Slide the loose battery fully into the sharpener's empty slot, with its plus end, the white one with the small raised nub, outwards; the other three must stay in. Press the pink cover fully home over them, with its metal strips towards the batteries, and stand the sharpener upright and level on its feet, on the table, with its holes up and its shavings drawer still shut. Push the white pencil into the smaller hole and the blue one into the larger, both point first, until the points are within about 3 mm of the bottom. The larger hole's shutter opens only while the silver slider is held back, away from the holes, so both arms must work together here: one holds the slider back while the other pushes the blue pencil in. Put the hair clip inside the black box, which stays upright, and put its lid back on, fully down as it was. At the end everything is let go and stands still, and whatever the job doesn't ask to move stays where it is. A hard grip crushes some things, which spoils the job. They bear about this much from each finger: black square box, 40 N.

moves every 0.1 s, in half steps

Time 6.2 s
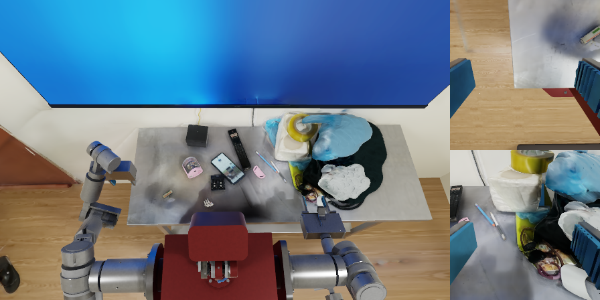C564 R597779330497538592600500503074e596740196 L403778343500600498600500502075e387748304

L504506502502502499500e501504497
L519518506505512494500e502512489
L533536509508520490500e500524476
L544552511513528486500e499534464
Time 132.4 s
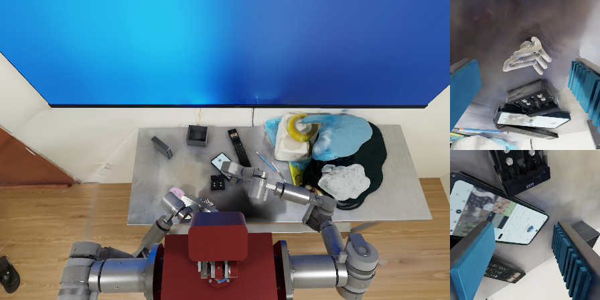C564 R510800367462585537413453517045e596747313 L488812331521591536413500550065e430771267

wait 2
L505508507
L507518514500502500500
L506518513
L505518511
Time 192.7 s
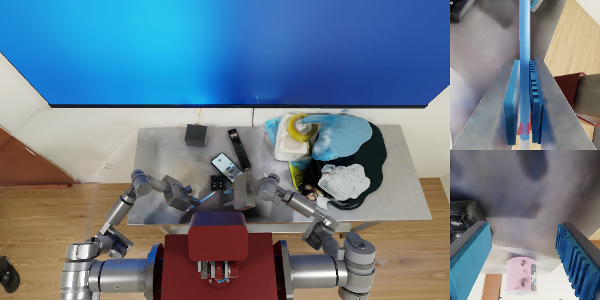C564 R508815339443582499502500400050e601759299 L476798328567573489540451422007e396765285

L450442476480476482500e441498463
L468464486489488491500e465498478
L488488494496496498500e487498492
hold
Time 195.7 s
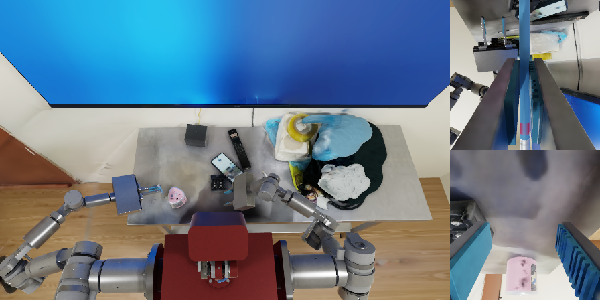C564 R508815339443582499502500400050e601759299 L440776338588534532469492595007e345731259

L481498515479484495500e490480500
L488498511489490498500e494488499
L495500503e497496499
hold
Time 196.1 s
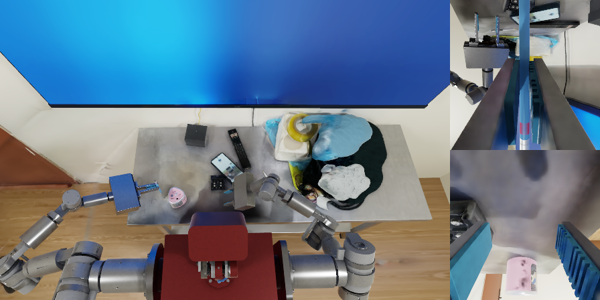C564 R508815339443582499502500400050e601759299 L438776339587535535463499593007e344729259

hold
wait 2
R500484510515488497500e501494509
R499448530546464490500e507480527
R501420543569450484500e510468539
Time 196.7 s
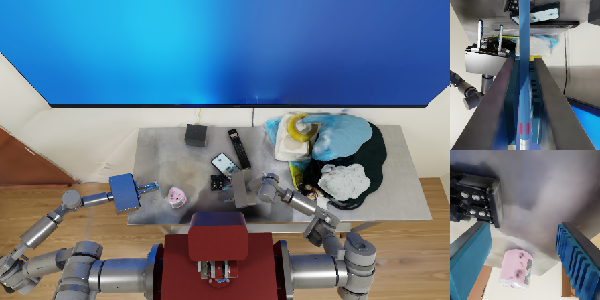C564 R507807343446584508519522404050e601756302 L438776339587535535463499593007e344729259

R499432534556460486500e510472532
R500470514523484494500e503486515
R501494504
hold
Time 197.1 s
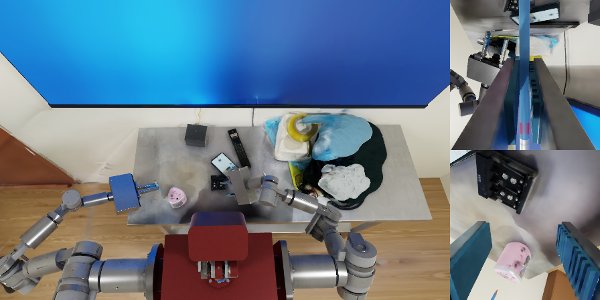C564 R507801346448584516532537413050e602753305 L438776339587535535463499593007e344729259

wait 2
R493502505506496498500e497498502
R475502517523482494500e485494510
R452500533544464489500e471488518
R428494540563450486500e458482524
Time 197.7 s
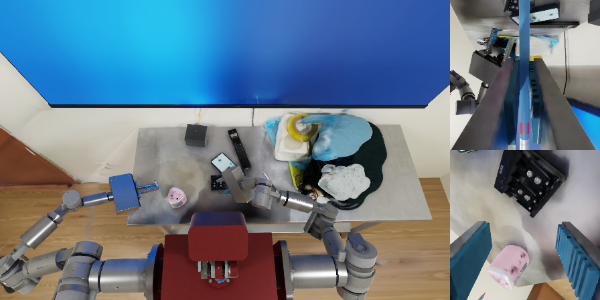C564 R501801351450582526550553431050e598751308 L438776339587535535463499593007e344729259

R406484540578436480500e449474528
R388474528589422475500e440470529
R375466509597412472500e436466527
R372466484598408469500e437464524
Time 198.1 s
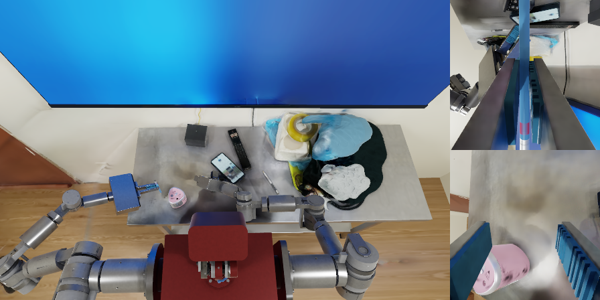C564 R476796355442567546580558515050e585745314 L438776339587535535463499593007e344729259

R380474459595408468500e439466518
R394486442588412469500e446468513
R417496436576424472500e454472510
R443504445556442479500e466478507
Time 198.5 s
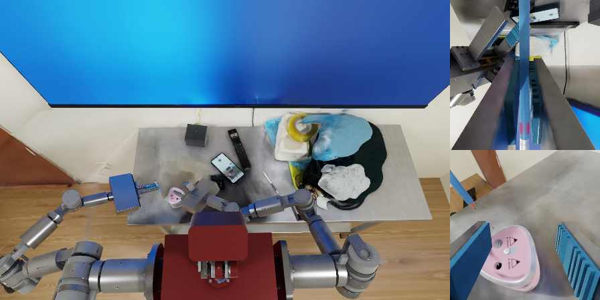C564 R456794343428554543557511582050e575739316 L438776339587535535463499593007e344729259

R469506466533466487500e480488502
R488502486512488496500e493496500
hold
hold
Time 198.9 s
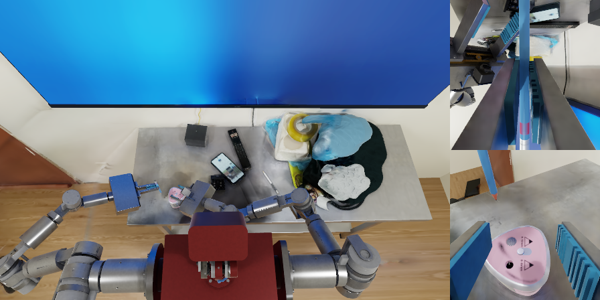C564 R454795340425553541548501588050e573738317 L438776339587535535463499593007e344729259

hold
hold
R498508501502500499460
R494514502502500499460
R494514502500498500472
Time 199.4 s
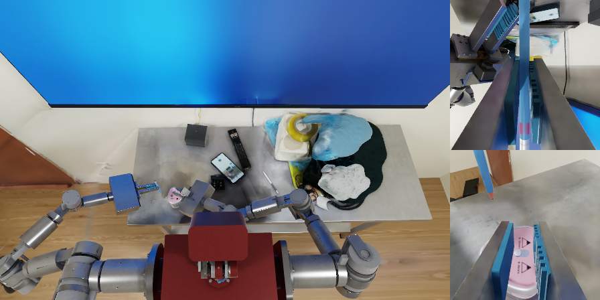C564 R453796341426553541548500588008e572739316 L438776339587535535463499593007e344729259

R493516500500498500485e502530479
R494518502e501536473
R494518499
R497510499
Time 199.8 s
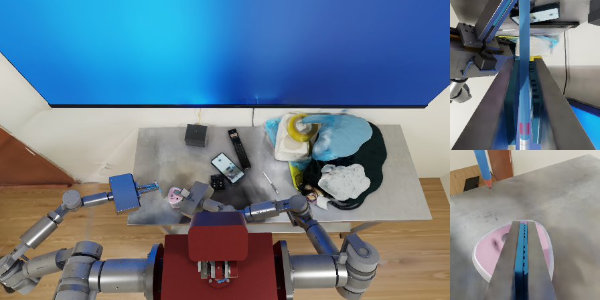C564 R452800341426553541548499588000e572743312 L438776339587535535463499593007e344729259

R497508499
R496510501
R496510501
R497510499e501516484
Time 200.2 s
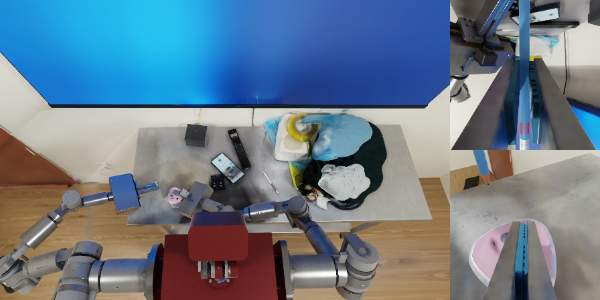C564 R451802341426553541547499588000e571745311 L438776339587535535463499593007e344729259

R500510500e501518484
R499508498
R499508498
R500508500
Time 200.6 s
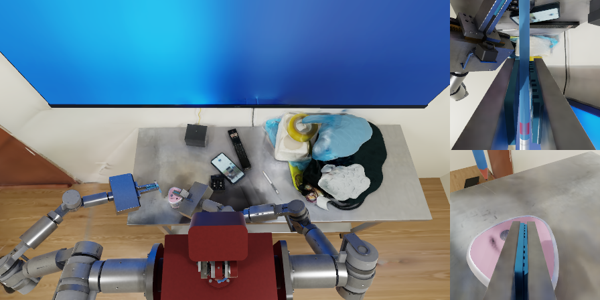C564 R451803341425552541548499588000e571747308 L438776339587535535463499593007e344729259

R500506500
R500504500
R501502502
R503502505
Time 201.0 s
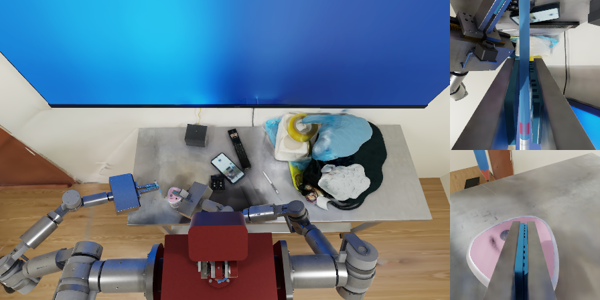C564 R451803341425552541547499588000e571747308 L438776339587535535463499593007e344729259

R503502505
R505502507
R505502507
R505500507
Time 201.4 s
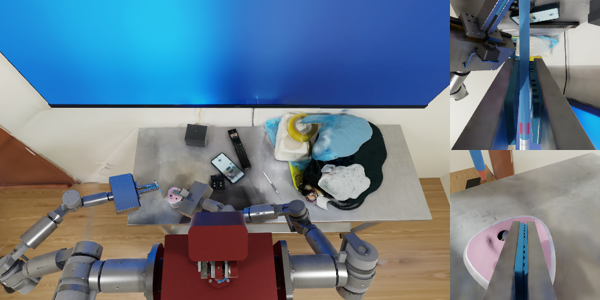C564 R451803342425552540547500588000e571747309 L438776339587535535463499593007e344729259

R505502507
R505502507
R505500507
R503502505
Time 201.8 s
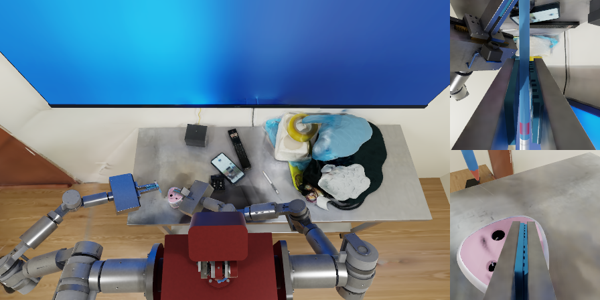C564 R452803343425552540547500588000e572747309 L438776339587535535463499593007e344729259

hold
hold
hold
L512502499502498499500e501500504
L535510498502496499500e497496517
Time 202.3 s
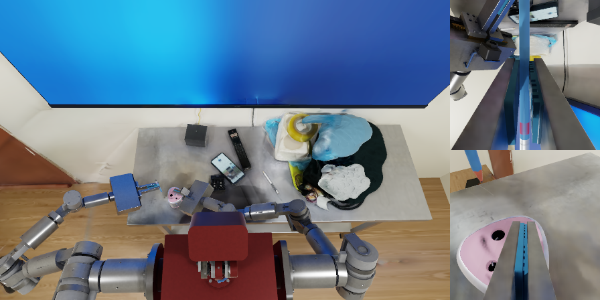C564 R452803343425552540547500588000e572747309 L440777339587534537461499592007e344728259

L547518494502492499500e497492527
L535514495502492499500e498492521
L514508495e500496510
hold
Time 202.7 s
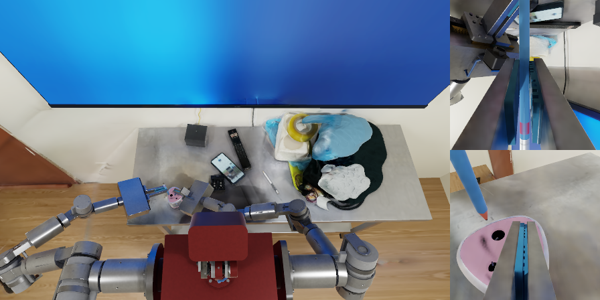C564 R452803343425552540547500588000e572747309 L446779338585534540458499591007e344727263

hold
hold
hold
L504506502e502506503
L511520505e509518506
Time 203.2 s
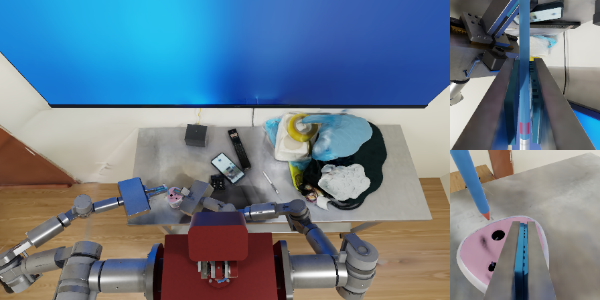C564 R452803343425552540547500588000e572747309 L446780338585534540458499591007e344728263

L511522505e510520508
L505510504e505510504
hold
hold
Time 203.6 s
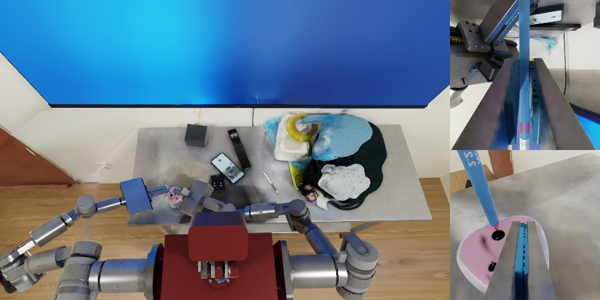C564 R452803343425552540547500588000e572747309 L447782339585534540458499591007e345730264

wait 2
L500504500
L499508498
L499508498
L499508498
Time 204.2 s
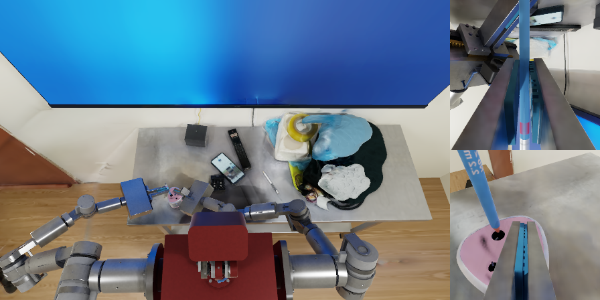C564 R452803343425552540547500588000e572747309 L447783339585534540458499591007e345731263

L497508499
L497508499
L500510500
L500512500
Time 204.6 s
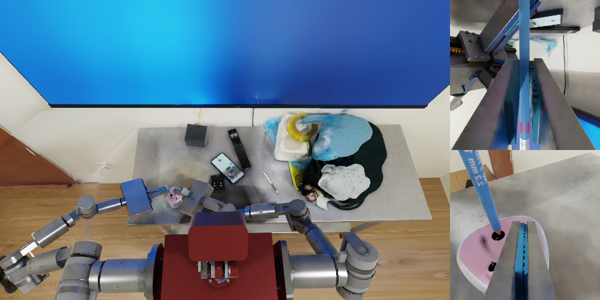C564 R452803343425552540547500588000e572747309 L447785339585533540458499591007e346732263

L500512500
L502512499e502502506
L500508500e500500507
L501506502
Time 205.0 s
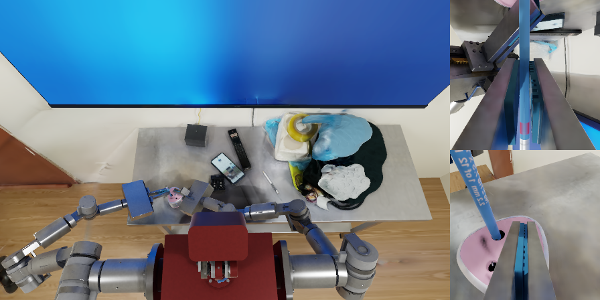C564 R452803343425552540547500588000e572747309 L447788339585534540458499591007e347734263

L501508502
L500508500
L500508500
L500508500
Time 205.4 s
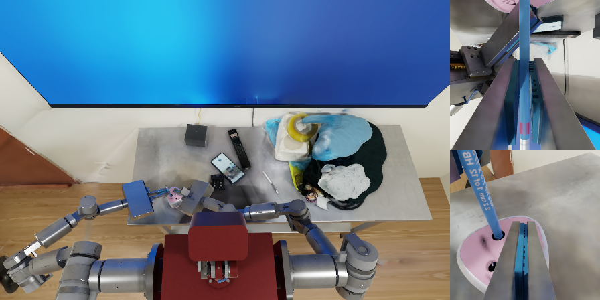C564 R452803343425552540547500588000e572747309 L447789339585534540458499591007e347735263

L500506500
L502504499
L502504499
L500504500
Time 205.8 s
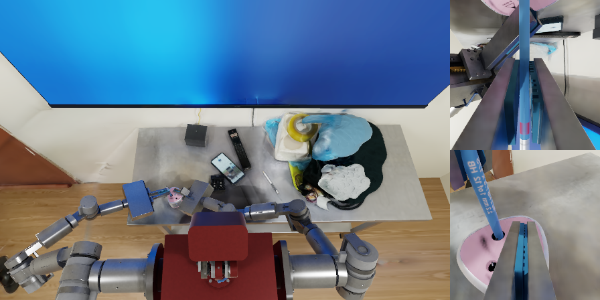C564 R452803343425552540547500588000e572747309 L447790339585534540458499591007e348736263

L500506500
L500506500
L500504500
L500504500
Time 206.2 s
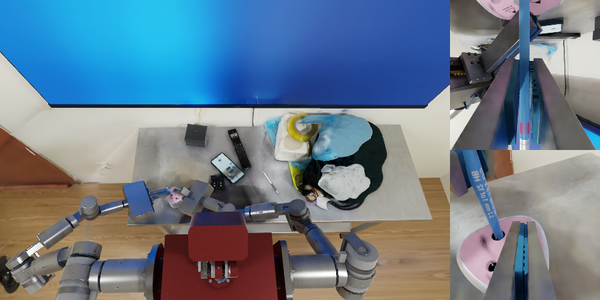C564 R452803343425552540547500588000e572747309 L447791339585534540458499591007e348736262

L500504500
L500504500
L500506500
L500506500e498496508
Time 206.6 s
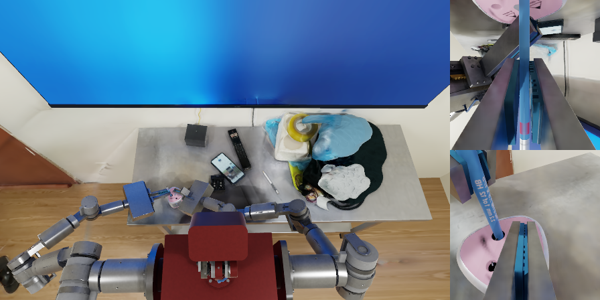C564 R452803343425552540547500588000e572747309 L447792339585533540458499591007e348737262

L500504500e498496508
hold
hold
hold
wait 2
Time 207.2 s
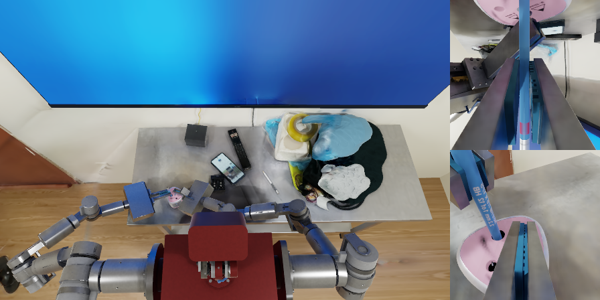C564 R452803343425552540547500588000e572747309 L448793338586533540458499591007e348737263

L500500500500500500512
L500500500500500500512
L500500500500500500505
hold
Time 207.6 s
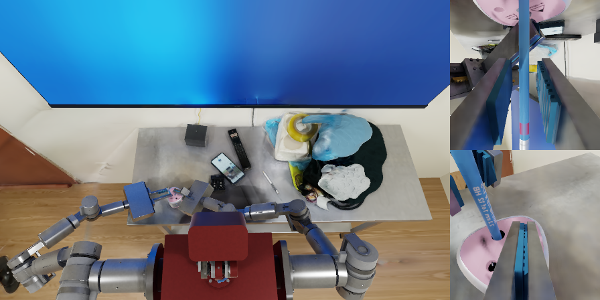C564 R452803343425552540547500588000e572747309 L447793339586533540458499591018e348737263

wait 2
L492498496
L485498493
L483498493
L485498493
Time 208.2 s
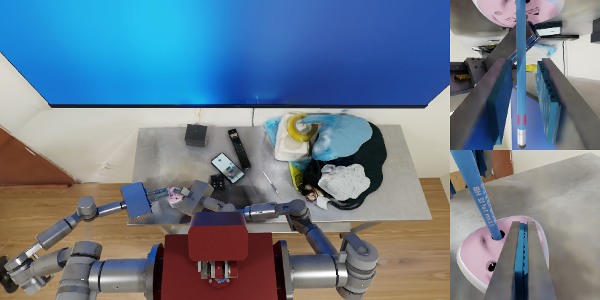C564 R452803343425552540547500588000e572747309 L444792338585533540458499591018e347736261

L483490493500500500506
L483482493500500500506
L485482493
L485482493500500500506
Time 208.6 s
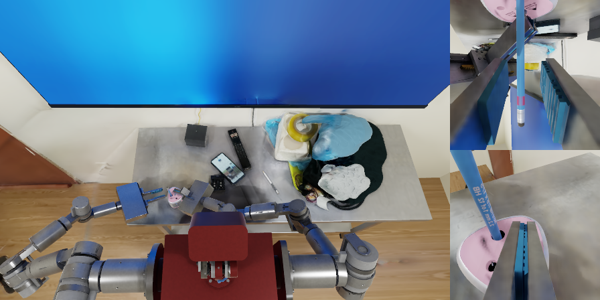C564 R452803343425552540547500588000e572747309 L441789336585533540458499591025e346732259

L484480491500500500506
L485482493
L492492496
hold
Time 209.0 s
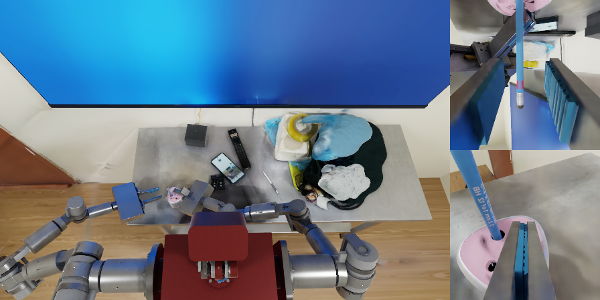C564 R452803343425552540547500588000e572747309 L439786336585533540458499591029e344729257

hold
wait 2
R504492499
R506482498
R514482495
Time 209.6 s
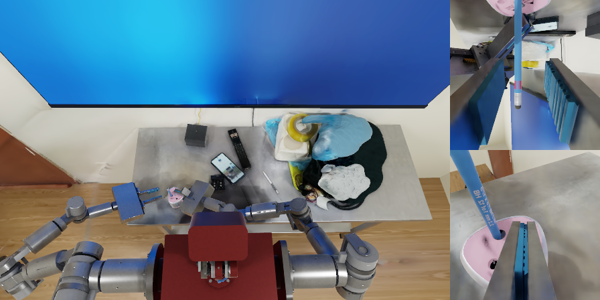C564 R453802342425553540547500588000e573746310 L439786335585533540458499591029e344729257

R517482493
R517486493
R517484493500500500514
R517482493500498500509
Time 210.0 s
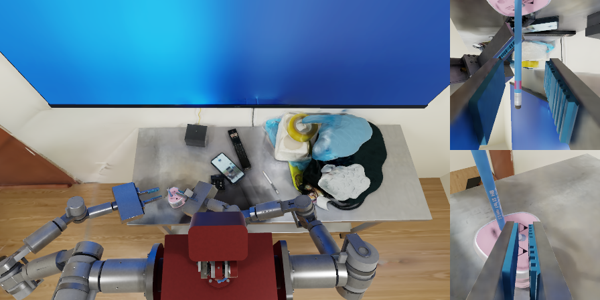C564 R456798340425553540547500589009e577745312 L439786335585533540458499591029e344729257

R515486497e518508497
R512484496500500500513e517510496
R514480493500502500515
R509486496500502500505
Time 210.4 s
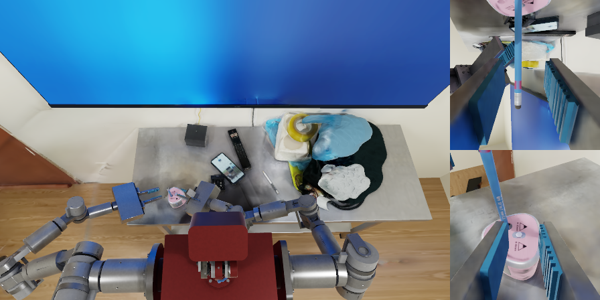C564 R459795339425553540546500589023e580745313 L439786335585533540458499591029e344729257

R511486498500500500517
R513480494500500500517
R508486497500500500505
R503496501e504510492
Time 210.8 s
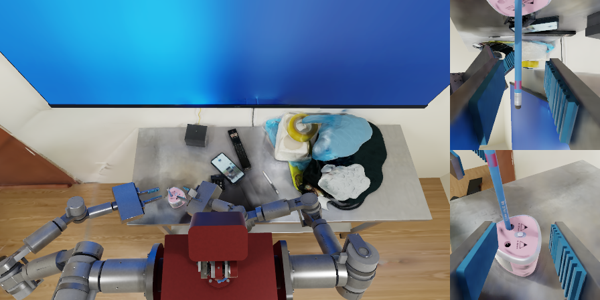C564 R460791339425552540546500589040e582744314 L439786335585533540458499591029e344729257

Re503512491
hold
hold
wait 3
R507502510501502497500e503500501
